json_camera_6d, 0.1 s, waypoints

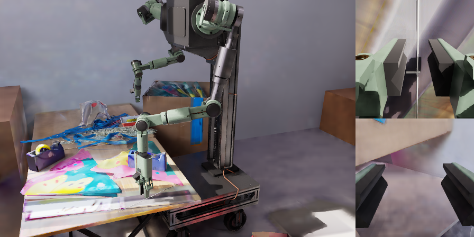R -306 -159 2455, -14 42 90, -14 -91 40, 52. L -152 339 1490, -1 94 34, -66 -26 70, 20. Base. Camera 869, 0 -94 -34
{"right": {"position": [-0.306, -0.159, 2.455], "rotation": [-0.980, 0.064, -0.188, -0.136, -0.906, 0.400], "gripper": 0.052}, "left": {"position": [-0.152, 0.339, 1.490], "rotation": [-0.751, 0.221, -0.623, -0.661, -0.261, 0.704], "gripper": 0.020}, "base": [0.000, 0.000, 0.000]}

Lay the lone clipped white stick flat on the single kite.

{"right": {"position": [-0.307, -0.159, 2.455], "rotation": [-0.980, 0.060, -0.191, -0.136, -0.900, 0.414], "gripper": 0.052}, "left": {"position": [-0.152, 0.341, 1.491], "rotation": [-0.756, 0.223, -0.615, -0.654, -0.264, 0.709], "gripper": 0.020}, "base": [0.000, 0.000, 0.000]}
